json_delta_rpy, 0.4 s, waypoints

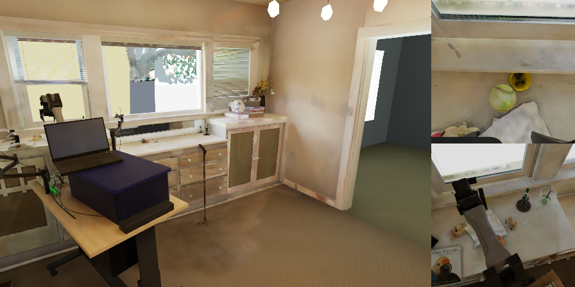R 508 -43 157, 59 -17 -79, -27 -96 0, 74. Camera -2247 705 617, 64 -72 -27, -75 -67 0

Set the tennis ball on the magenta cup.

{"done": true}
